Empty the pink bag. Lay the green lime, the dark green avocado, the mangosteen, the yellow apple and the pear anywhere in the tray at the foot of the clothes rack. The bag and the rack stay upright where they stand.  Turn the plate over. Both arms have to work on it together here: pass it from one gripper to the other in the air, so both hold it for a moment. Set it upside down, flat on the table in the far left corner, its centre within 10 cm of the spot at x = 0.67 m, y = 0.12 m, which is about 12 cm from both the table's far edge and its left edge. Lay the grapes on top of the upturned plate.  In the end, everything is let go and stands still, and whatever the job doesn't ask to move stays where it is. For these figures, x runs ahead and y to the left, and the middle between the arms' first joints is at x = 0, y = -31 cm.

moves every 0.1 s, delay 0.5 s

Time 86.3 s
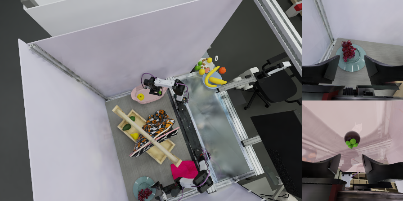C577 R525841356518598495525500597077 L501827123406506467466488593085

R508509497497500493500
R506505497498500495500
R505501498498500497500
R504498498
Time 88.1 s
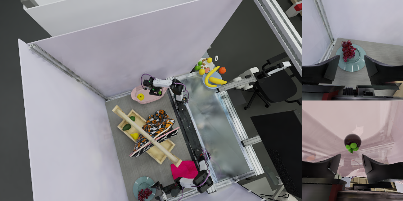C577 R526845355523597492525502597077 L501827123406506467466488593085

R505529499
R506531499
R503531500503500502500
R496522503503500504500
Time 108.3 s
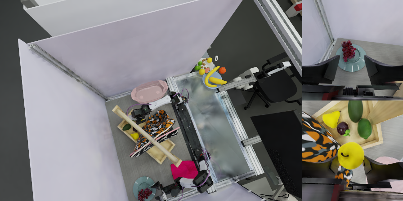C577 R470829281464588469452511587074 L501827122406506467466488593085

R488514495500501505490
R490507496501501504490
R493505497501501503490
R495505498
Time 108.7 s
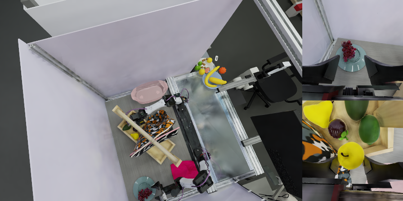C577 R469846279469591473451509587074 L501827122406506467466488593085

R496505498
R496505499
R497505499
R498504500
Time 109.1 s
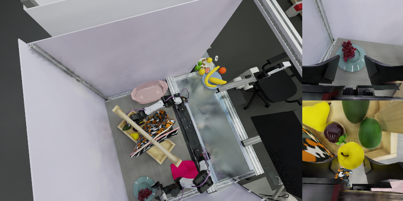C577 R466850278467590473451508587074 L501827122406506467466488593085

R499502500
hold
hold
hold
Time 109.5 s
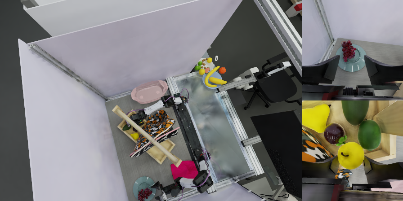C577 R465850278465590473451507587074 L501827122406506467466488593085

R500499500500501500514
R500499500500501500513
R500499500500501500512
hold
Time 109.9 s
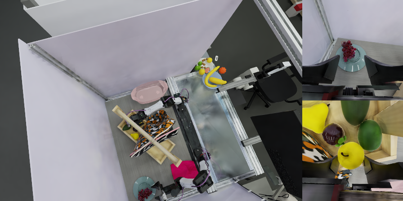C577 R465851278465590474451506587074 L501827122406506467466488593085

hold
hold
hold
R502494501
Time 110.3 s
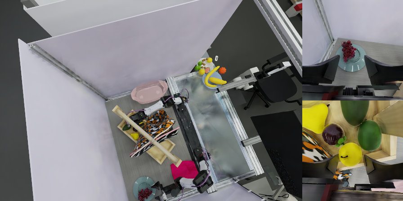C577 R465851278465590474451506587085 L501827122406506467466488593085

R503488501
R505471503
R508453505
R511434510
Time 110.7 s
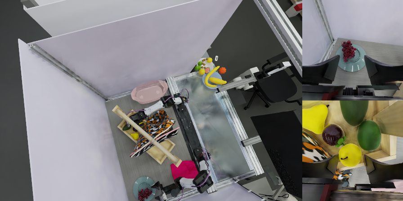C577 R465851278464590474452506588085 L501827122406506467466488593085

R513420515499498502500
R522420525499498503500
R529425534500497503500
R530440531500498501500
R529455524500500499500
R523475514500500497500
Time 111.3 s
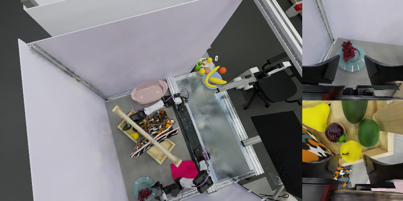C577 R467845278467591475452506588085 L501827122406506467466488593085

R517487508500499496500
R511490505
R508489504
R506488503
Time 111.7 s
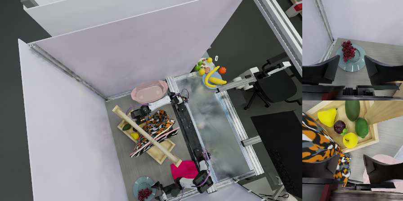C577 R471825285462589475452504588085 L501827122406506467466488593085

R505488503
R504487502
R502487501
R500487500499499503500
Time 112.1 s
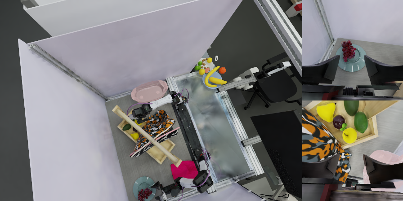C577 R475823287465591476453505588085 L501827122406506467466488593085

R499490500499499503500
R499496501
R499501500
R498504501
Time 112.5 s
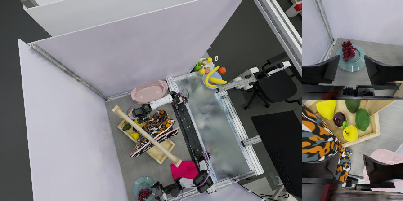C577 R477823287467591476453507588085 L501827122406506467466488593085

R498504501
R498504501
R499504500
R499504500
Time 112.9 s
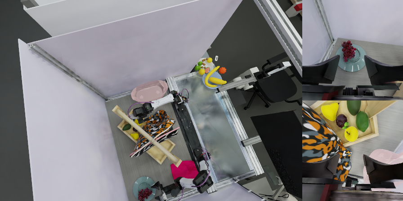C577 R477819287465590474452506587085 L501827122406506467466488593085

R499504500
R499504500
R499503500
R499503500
R499503500
R499503500
R499503500
R499503500
R499503500
R499503499
R500503499
R500503500
R500503500
R500503500
R500503500
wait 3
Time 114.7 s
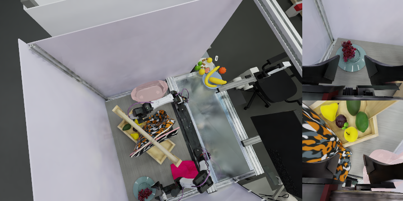C577 R476820287465590474451506587085 L501827122406506467466488593085

done
